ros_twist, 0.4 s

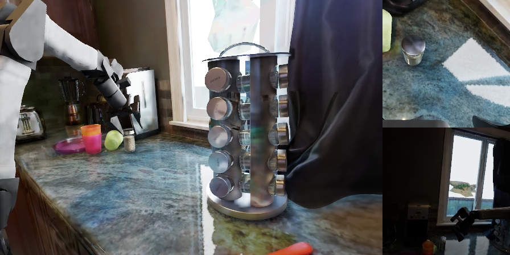R 421 237 130, 57 19 -80, 64 -72 28, 74. Camera 37 -434 301, 70 67 -23, 68 -73 -5

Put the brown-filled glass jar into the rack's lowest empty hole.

twist: {linear: {x: -0.031, y: 0.079, z: 0.000}, angular: {x: 0.34, y: 0.06, z: -0.07}}
gripper: {position: 0.074}
